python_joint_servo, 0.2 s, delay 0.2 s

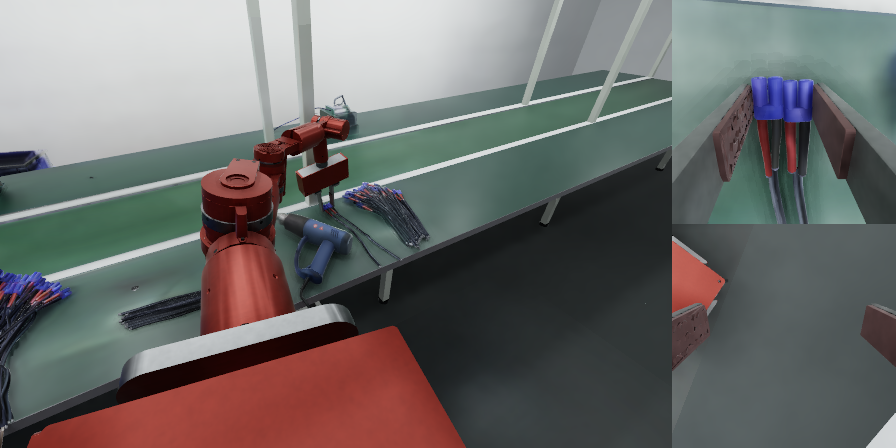R joints 166 -53 -112 -107 81 149 15, 369 -414 157, 13 -6 -99, 62 -78 13, 94. L joints 9 15 -1 -30 -94 73 -59, 327 949 26, 12 16 -98, 96 23 16, 35. Torso joints 564. Base. Head 71 34. Camera 68 56 609, 25 77 -58, 95 -31 0
right.servo_j([2.892, -0.931, -1.955, -1.874, 1.410, 2.598, 0.258])
right.gripper.move(0.094)
left.servo_j([0.151, 0.262, -0.014, -0.524, -1.639, 1.272, -1.029])
left.gripper.move(0.035)
torso.move(0.564)
base.move(0.000, 0.000, 0.000)
head.move(1.248, 0.600)

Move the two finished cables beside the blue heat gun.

left.servo_j([0.172, 0.276, -0.013, -0.496, -1.661, 1.257, -1.013])
left.gripper.move(0.047)
